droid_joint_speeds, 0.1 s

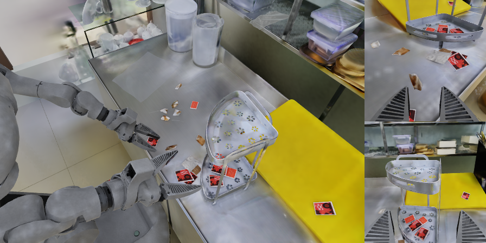R joints -129 4 7 -162 6 -16 6, 330 -258 318, 92 0 -38, -2 -100 -3, 119. L joints 79 41 23 -124 -19 28 -3, 367 37 63, 58 -52 -63, -66 -75 1, 59. Camera 126 -553 983, 34 53 -78, 84 -54 0

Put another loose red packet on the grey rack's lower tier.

[0.00, 0.00, 0.00, 0.00, 0.00, 0.00, 0.00, 0.01, 0.22, 0.37, -0.36, 0.39, -0.17, -0.61, -0.43, 0.50]
